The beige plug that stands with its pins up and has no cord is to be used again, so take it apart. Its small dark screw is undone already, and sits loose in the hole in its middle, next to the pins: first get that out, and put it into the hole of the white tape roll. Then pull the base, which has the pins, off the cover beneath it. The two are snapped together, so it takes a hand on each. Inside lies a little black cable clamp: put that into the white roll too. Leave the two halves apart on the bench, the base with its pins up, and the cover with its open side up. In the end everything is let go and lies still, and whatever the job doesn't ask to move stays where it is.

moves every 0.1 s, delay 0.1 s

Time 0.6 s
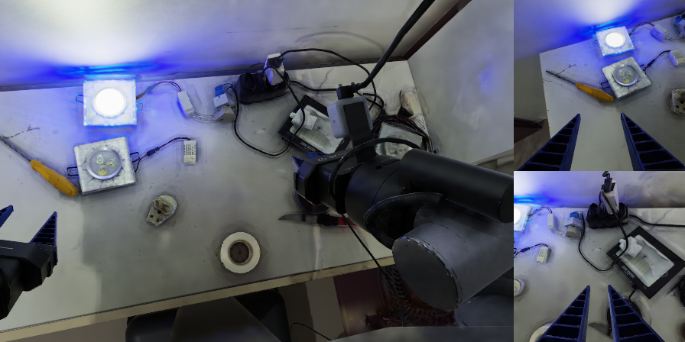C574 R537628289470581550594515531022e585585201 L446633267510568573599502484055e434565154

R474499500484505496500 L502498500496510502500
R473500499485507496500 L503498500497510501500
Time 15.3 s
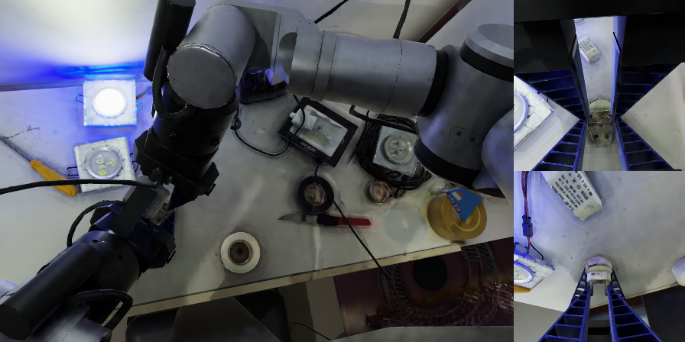C574 R486644271478590462587501451024e563564284 L488652272535575557585500447036e437585175

R501498500
R500495500
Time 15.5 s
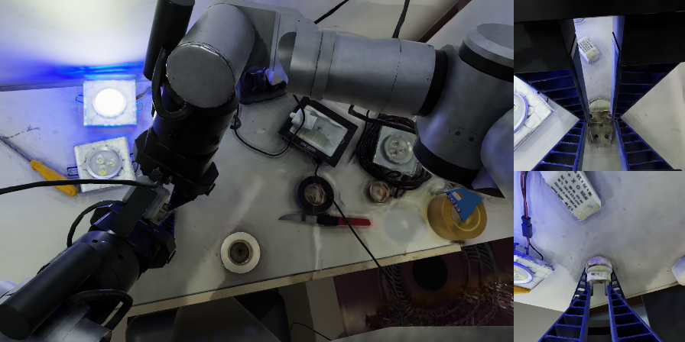C574 R486644271478590462587501451024e563564284 L488652272535575557585500447036e437585175

R500493500
R500491500
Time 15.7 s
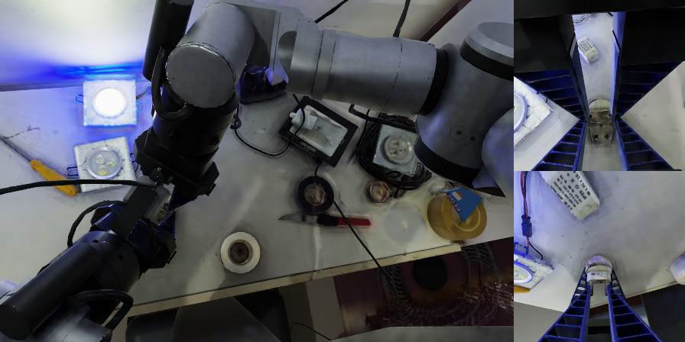C574 R486644271478590462587500451024e563564284 L488652272536574557585500447036e437585175

R500489500
R500488501
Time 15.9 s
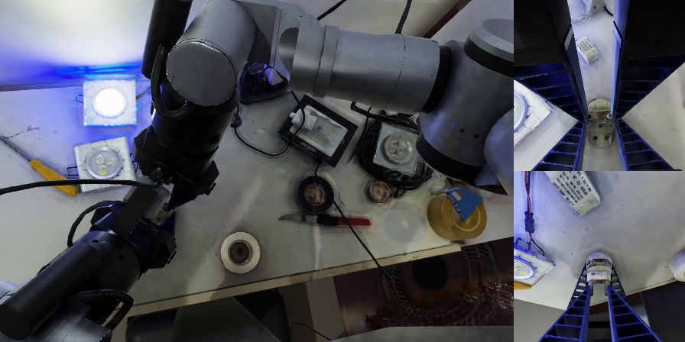C574 R486642270478590462587500451024e563563285 L488652272535574557585500447036e437585175

R500488501
R512489507
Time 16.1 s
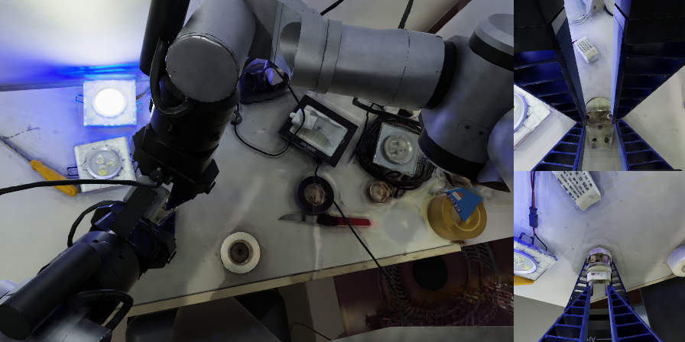C574 R486640271478590462587501451024e564562285 L488652272535574557585500447036e437585175

R524490512
R532495516
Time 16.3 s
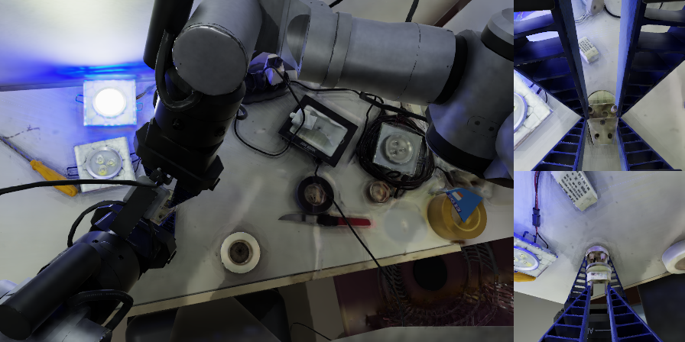C574 R489637272478590462587501451024e567561286 L488652272535574557585500447036e437585175

R530498514
R527500513
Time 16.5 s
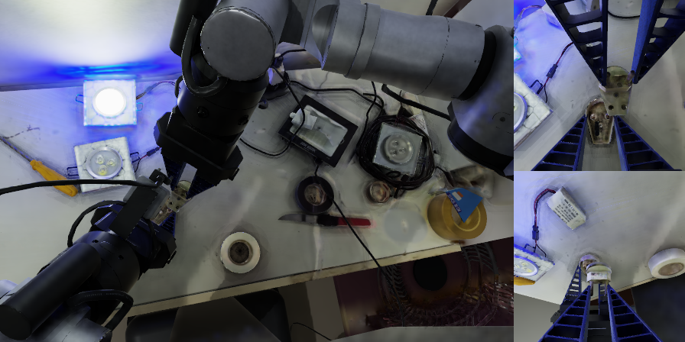C574 R495637276478590462587501451024e572560286 L488652272535574557585500447036e437585175

R518500508e513502496
R513505505e508506495
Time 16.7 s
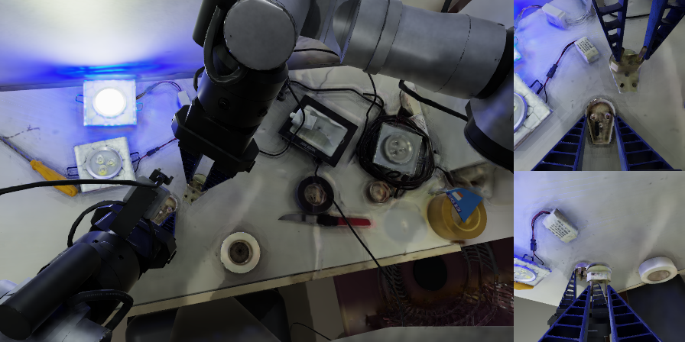C574 R500637278478590462587501451024e575559285 L488652272536574557585500447036e437585175

R510509504
R511510505
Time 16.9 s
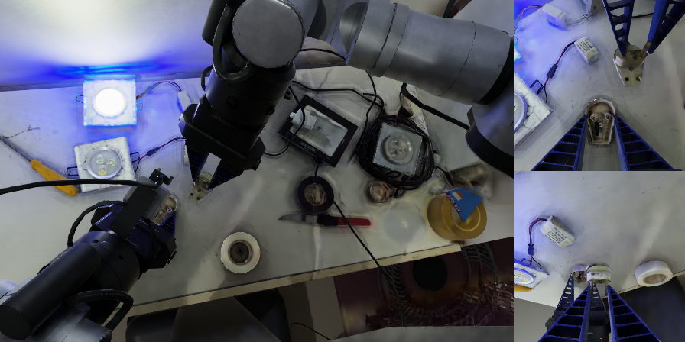C574 R502638279478590462587501451024e576560284 L488652272536574557585500447036e437585175

R509508505
R507506504
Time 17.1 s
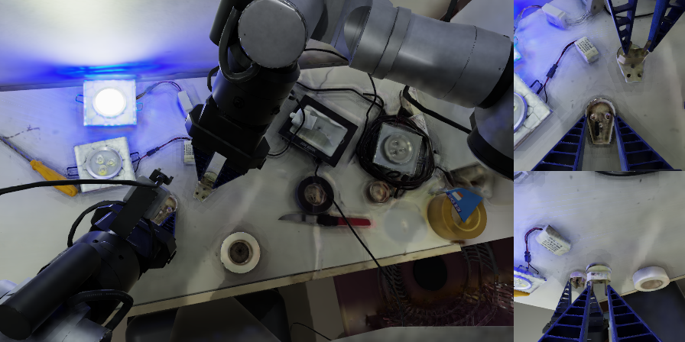C574 R504640280478590462587501451024e577561284 L488652272536574557585500447036e437585175

R506505503
R505505502
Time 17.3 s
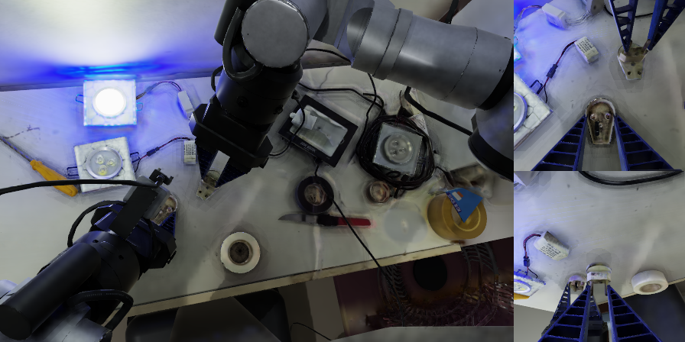C574 R505641280478590462587501451024e578561284 L488652272535574557585500447036e437585175

R505504502
R505504502
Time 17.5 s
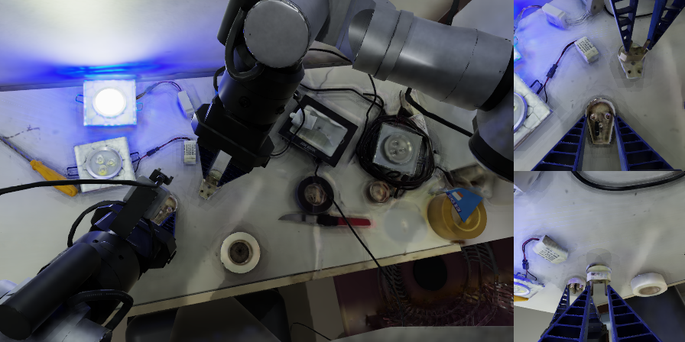C574 R506642281478590462587501451024e578561283 L488652272535574557585500447036e437585175

R505504502
R504504501
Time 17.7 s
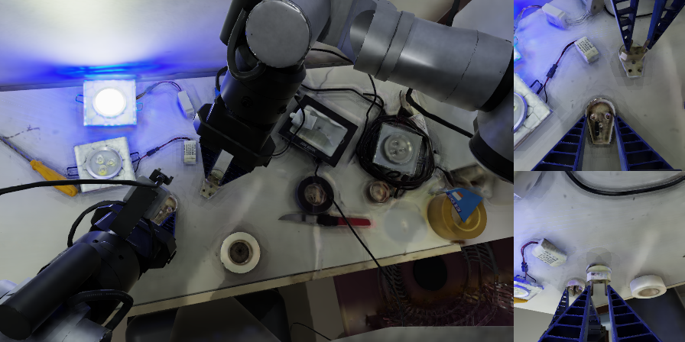C574 R507643281478590462587501451024e578562283 L488652272535574557585500447036e437585175

R503502500
hold
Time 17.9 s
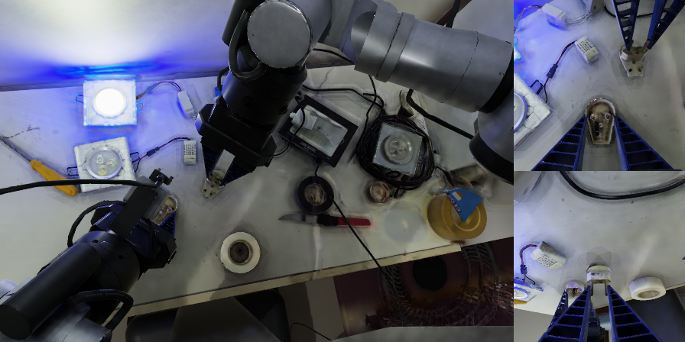C574 R507643281478590462587501451024e578562283 L488652272535574557585500447036e437585175

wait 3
R501506500 L500498500
R501511500 L500496500
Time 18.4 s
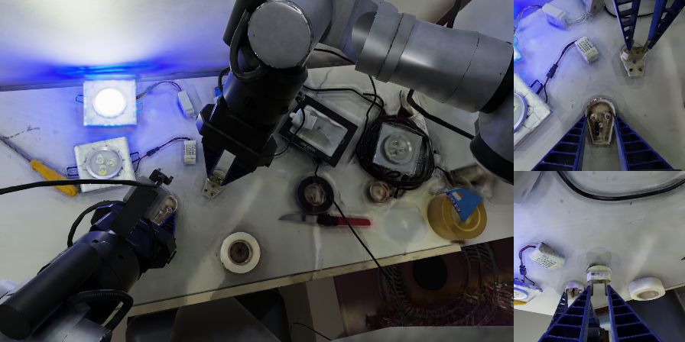C574 R507644282478590462587501451024e578562283 L488652272535575556585500447036e437585175

R500511499 L498494499495500505490
R499508500 L496494498489500510490
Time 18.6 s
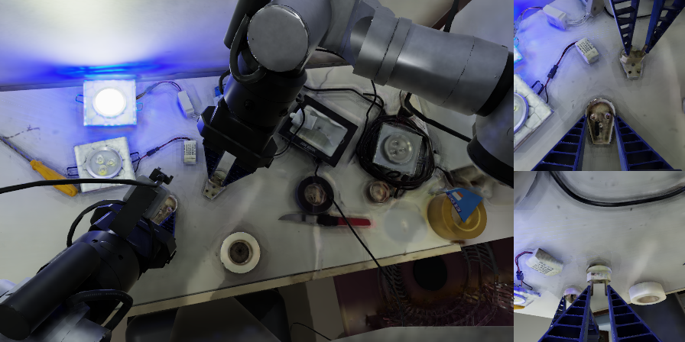C574 R508646282478590462587500451024e578563283 L487651271534576555585500447036e437586176

R499504500500500501514 L499491500488500511490
R499501499500500501514 L499492500489500511490
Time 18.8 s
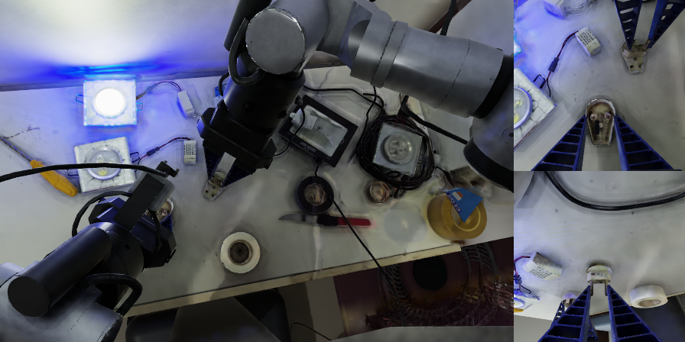C574 R508647282478590462587501451024e577563282 L486651270527584547585503447036e441588180

R500498500500500500512 L499493500489500510490e504514541
R500495501 L499494500488500511490e499513548
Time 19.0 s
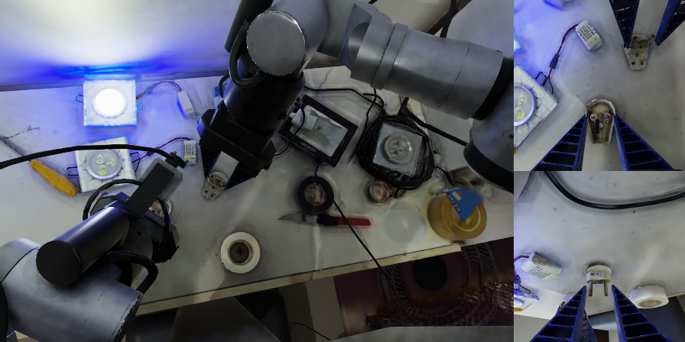C574 R508647281478590462587501451036e578563282 L485649270520590540585505447036e444591186

R500493501 L498496501491502509490
R500493501 L501497502495501505490
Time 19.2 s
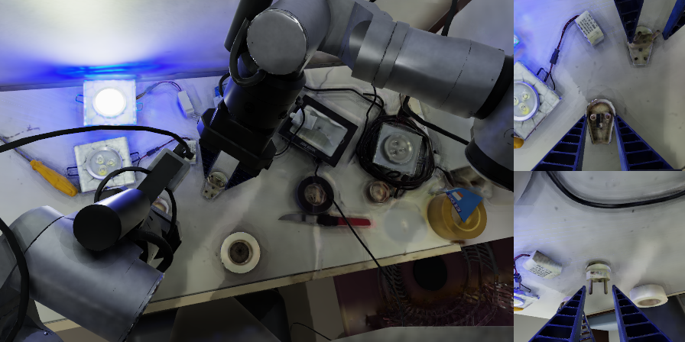C574 R508646281478590462587501451037e578563282 L484648270513594532584507447036e444593195

R499494501 L499499499495500505490
R499494501 L500499499495500505490e493502527
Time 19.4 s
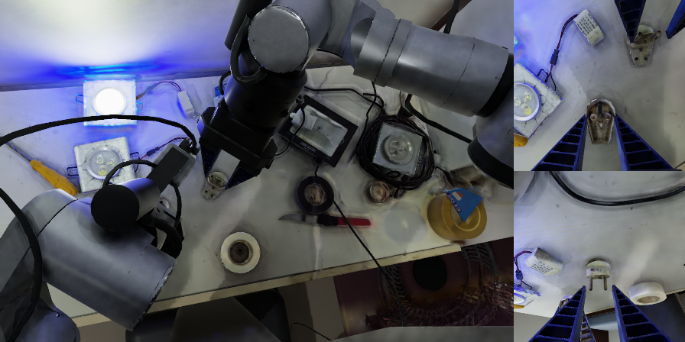C574 R508645281478590462587501451037e578563282 L484648270509595528584508446036e445594199

R500493500 L500499500495501504490e489501530
R500495501 L498499501497502504490
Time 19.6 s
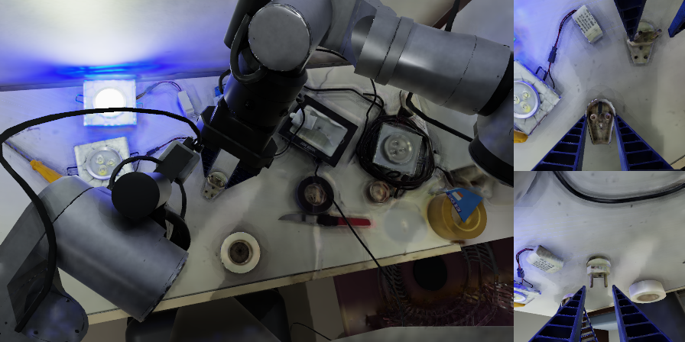C574 R508644281478590462587501451037e578562283 L484648269506597525584508446036e445595204

R500498501
Le496499503
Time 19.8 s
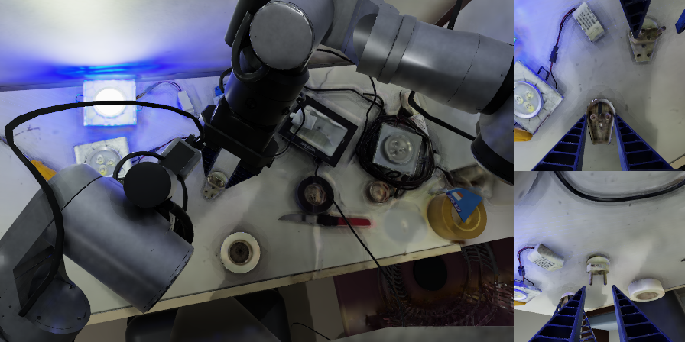C574 R508644281478590462587501451037e579562283 L484648269504597523583509445036e444595207

Le495499502
hold
